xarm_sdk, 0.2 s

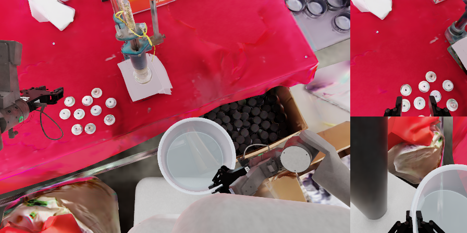R 151 -44 9, -31 70 -64, 84 51 15, 6. L 384 393 158, 60 -12 -79, -9 -99 8, 42. Camera 107 64 879, 28 1 -96, 2 -100 0
right.set_servo_cartesian([150.6, -43.9, 9.3, 166.7, -48.7, 131.5])
right.set_gripper_position(72)
left.set_servo_cartesian([384.0, 392.8, 157.6, 174.2, -37.6, -1.9])
left.set_gripper_position(511)

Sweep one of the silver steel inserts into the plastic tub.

right.set_servo_cartesian([145.6, -32.7, -0.7, 166.1, -49.0, 132.6])
right.set_gripper_position(0)
left.set_servo_cartesian([383.2, 391.1, 152.6, 174.8, -36.4, -1.2])
